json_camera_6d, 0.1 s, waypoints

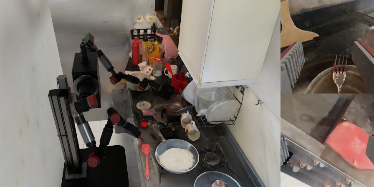R -9 291 1610, 55 63 55, 61 16 -78, 70. L 299 42 1888, 85 50 -14, -42 50 -76, 44. Camera 1226, 0 -83 -56
{"right": {"position": [-0.009, 0.291, 1.610], "rotation": [0.577, -0.762, 0.294, 0.606, 0.157, -0.780], "gripper": 0.070}, "left": {"position": [0.299, 0.042, 1.888], "rotation": [0.308, -0.704, -0.639, -0.418, 0.503, -0.756], "gripper": 0.044}}

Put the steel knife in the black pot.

{"right": {"position": [-0.009, 0.291, 1.610], "rotation": [0.579, -0.760, 0.295, 0.606, 0.158, -0.780], "gripper": 0.070}, "left": {"position": [0.305, -0.098, 1.962], "rotation": [0.555, -0.630, -0.544, -0.280, 0.474, -0.835], "gripper": 0.026}}
